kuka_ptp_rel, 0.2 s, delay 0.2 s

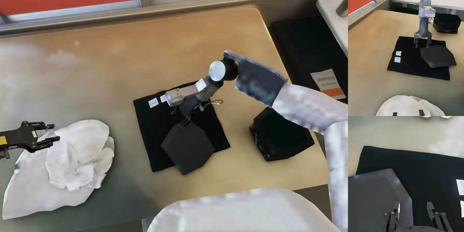R joints 66 31 -83 -71 24 13 64, 434 -11 76, -15 55 -82, 97 26 0, 49. L joints -35 91 50 -83 -56 -4 -71, 389 373 225, 29 -73 -62, -93 -37 0, 38. Camera 116 58 840, 39 -7 -92, -17 -98 0

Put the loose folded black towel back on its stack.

R: PTP_REL {A1 0.10, A2 0.36, A3 -0.42, A4 0.00, A5 -0.33, A6 -0.61, A7 0.01}
R: GRIP(49.4)
L: GRIP(39.0)
